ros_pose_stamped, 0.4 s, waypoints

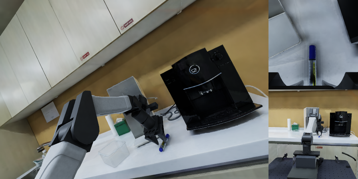R 566 -83 28, 49 -13 -86, -21 -98 3, 43. Camera 31 -287 293, 93 36 3, 33 -83 -45
pose: {position: {x: 0.5663, y: -0.0828, z: 0.0281}, orientation: {x: 0.959, y: -0.097, z: 0.261, w: 0.044}}
gripper: {position: 0.0425}

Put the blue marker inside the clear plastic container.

pose: {position: {x: 0.5835, y: -0.0884, z: 0.0146}, orientation: {x: 0.951, y: -0.097, z: 0.289, w: 0.044}}
gripper: {position: 0.0424}
